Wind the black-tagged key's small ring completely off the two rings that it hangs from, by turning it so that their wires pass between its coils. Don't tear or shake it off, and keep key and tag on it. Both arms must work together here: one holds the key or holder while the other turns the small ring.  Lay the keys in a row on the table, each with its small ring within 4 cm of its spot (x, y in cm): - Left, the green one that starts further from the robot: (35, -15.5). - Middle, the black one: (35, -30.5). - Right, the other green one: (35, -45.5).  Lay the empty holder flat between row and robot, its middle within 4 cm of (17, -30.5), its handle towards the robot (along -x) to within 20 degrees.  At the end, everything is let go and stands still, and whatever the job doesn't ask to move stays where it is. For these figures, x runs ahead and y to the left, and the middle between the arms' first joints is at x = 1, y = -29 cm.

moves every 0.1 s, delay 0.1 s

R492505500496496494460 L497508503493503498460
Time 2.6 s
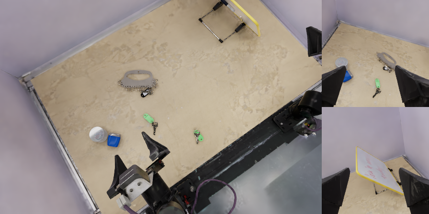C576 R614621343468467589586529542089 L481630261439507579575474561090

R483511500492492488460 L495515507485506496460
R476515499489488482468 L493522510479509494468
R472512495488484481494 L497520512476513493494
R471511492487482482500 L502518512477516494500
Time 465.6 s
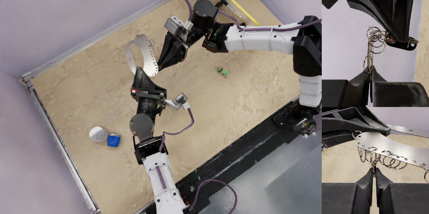C576 R498649321425501433433502575004 L488640318514497599504600503002

L498492503
L499493502
L499492501
L499492501
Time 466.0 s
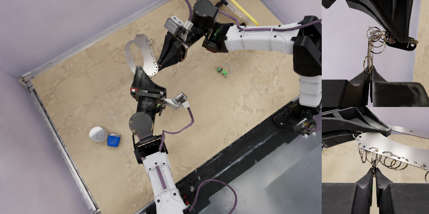C576 R498649321425501434434502575004 L488640319514498599505600501002

L499493500
L500493500
L500494500
L500494500
L500494500
L501494500
L501495500
L501495500
L501495500
L501495500
L500495500
L500495500
L500495500
L500496500
L500496500
L500496499
L500496500
L500496500
L500497500
L500497500
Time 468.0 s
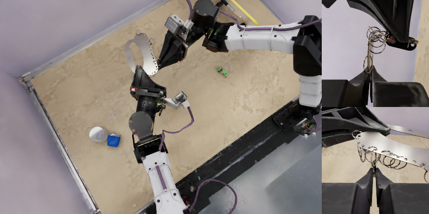C576 R498648322425500434434502575004 L488639319514498599505600502002

L500497500
L500497500
L500497500
L500497500
L500497500
L500497500
L500498500
L500498500
L500498500
R500501500500505500496 L500498500
R500501500500510500496 L500498500
R500501500500514499496
R500502498500516499496
R498503498500517500496 L498501499
R497505498500518500496 L498503500
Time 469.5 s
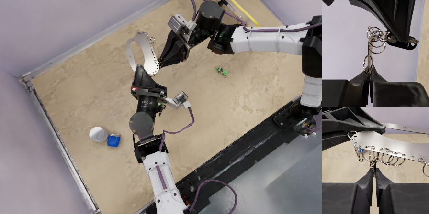C576 R498647323418501442442502582004 L488638319515496599504600504002

R497505499501518500496 L497503500
R497505499500518500496 L498503500
R497506499500519500496 L498503500
R497505499500519500496 L499503500
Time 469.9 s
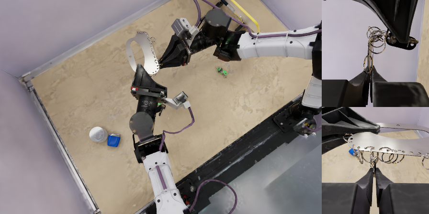C576 R498647323410501457457502590004 L488638319515496599504600504002

R498506499500519499496 L499503500
R499505499500518499496 L499503500
R499506500500514499496 L499503500
R500506500501509499496 L499503500
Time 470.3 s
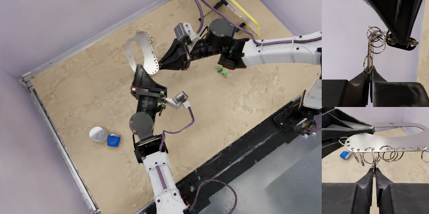C576 R498647323404501473473502596004 L488637319515496599504600504002

R500506500501504499496 L500503500
R501506498 L501503500
R501506498 L502503500
R501506498 L501503500
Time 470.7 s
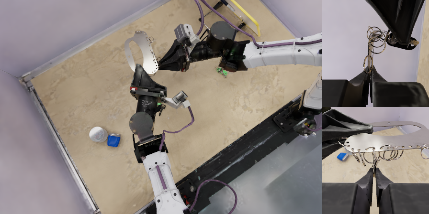C576 R497647323402501479479501598004 L488637319513495599504600504002

R501506498 L501503500
R501505498 L502502500
R501503498
R501502498
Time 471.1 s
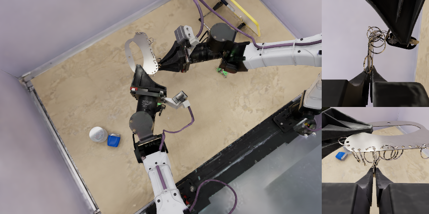C576 R497648323402502480480501598004 L488638319513497599504600502002

R501501498
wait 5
R500501499499504500496
R500501499499508500496
R499501500500511500496
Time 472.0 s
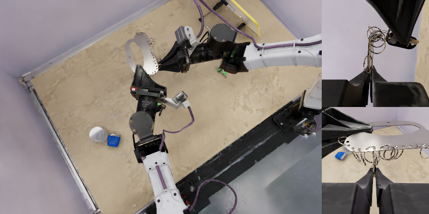C576 R498648323402502482482501598004 L488639319514497599504600502002

R499501501500513500496
R498501502499513500496
R499501503499514500496
R498501503499514500496
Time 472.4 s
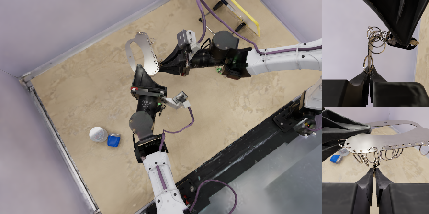C576 R498648322400501493493500600004 L488639319514497599504600502002

R499501503500515499496
R499501503500515499496
R499502504500515499496
R499502504499515499496
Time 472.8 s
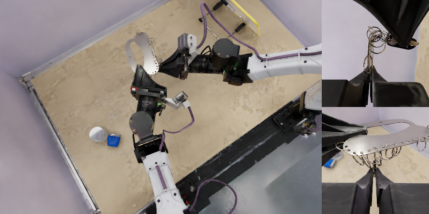C576 R498648322400501506506500600004 L488638319514497599504600502002

R500502504499515500496
R500502503499511500496
R500502503500507500496
R500502503500504499496
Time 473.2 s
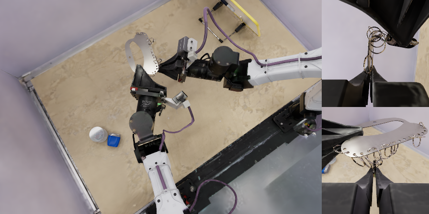C576 R497648323402501518518500598004 L488638319514497599504600502002

R500502502
R500502502
R500502501
R500502501
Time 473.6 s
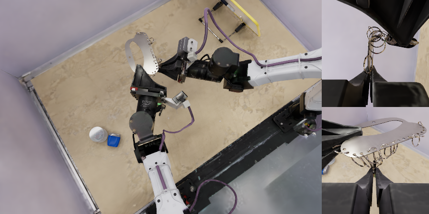C576 R497648323402501520520500598004 L488638319514497599504600502002

R500502501
R500502501
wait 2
R499501500499495500496
R499500500499490500496
R500500500500486500496
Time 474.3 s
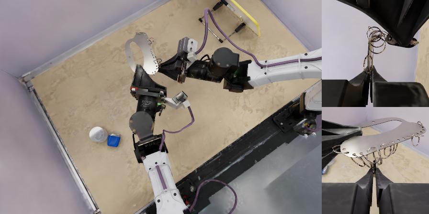C576 R497648323402501520520500598004 L488638319514497599504600503002

R499499499500481500496
R499499497500479500496
R499499496499479500496
R498499496499479500496
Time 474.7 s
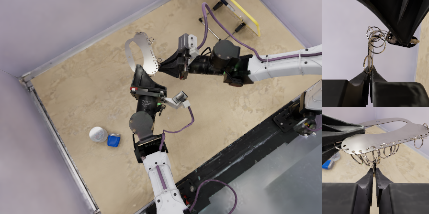C576 R498648323400501508508500600004 L488638319514497599504600503002

R498501496499478500496
R497502496499478500496 L500503500
R497503496499478500496 L500504500
R498503496499478500496 L500504500
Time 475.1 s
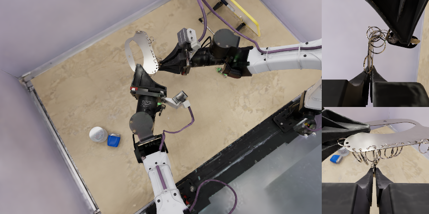C576 R498647323400501491491500600004 L488637319514495599504600504002

R498502496499478500496 L500504500
R499502497499483500496 L500504500
R500503497499488500496 L500504500
R500503498499493500496 L500504500
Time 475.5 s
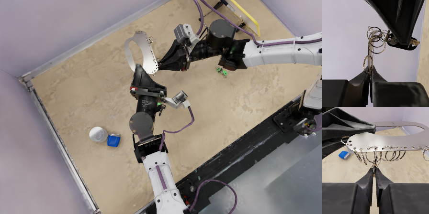C576 R497647322403502474474500597004 L488637319513495599504600504002

R500502500499495500496 L500504500
R499502501499496500496 L500504500
R499502501499496500496 L500503500
R499502501499496500496 L500503500
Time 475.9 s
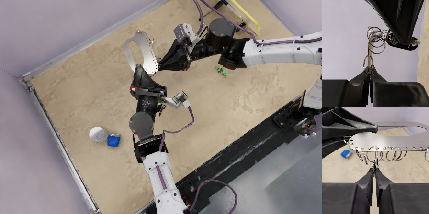C576 R498647322404502472472500596004 L488637319514496599504600504002

R499501501 L500503500
hold
hold
R500499502
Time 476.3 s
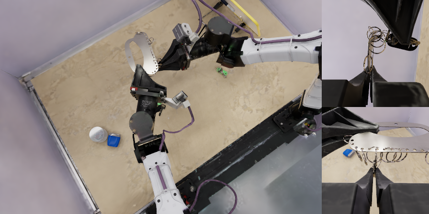C576 R498648322405502468468501595004 L488638319514497599504600503002

R499499502
R499499502
L499500500
R500499502 L498500499
R500499502 L497500499
L496500499
L495500499
L494500499
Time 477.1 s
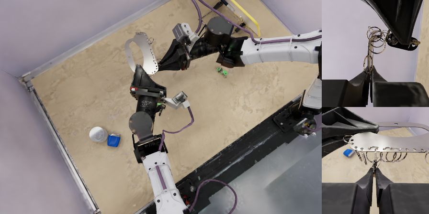C576 R498648322405502468468502595004 L488638319514497599504600503002

L494500499
L493500499
L492499499
L491499500
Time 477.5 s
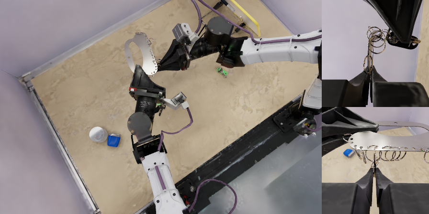C576 R498648322405502468468502595004 L487638319515497599504600503002

L491499500
L490499500
L491499500
L492499501
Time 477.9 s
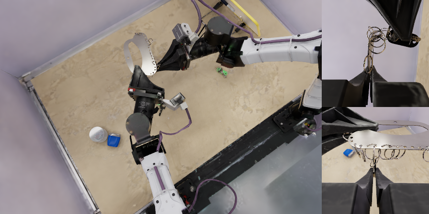C576 R498648322405502468468502595004 L487638319516497599504600503002

L493499501
L492499501
L492499501
L493499501
L494499502
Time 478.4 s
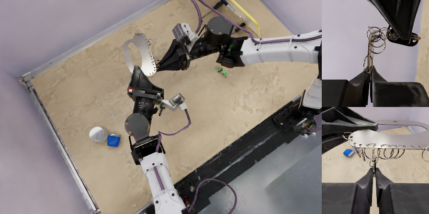C576 R498648322405502468468502595004 L486638318516497599504600503002

L495499502
L495499501
L495499500
L496499500
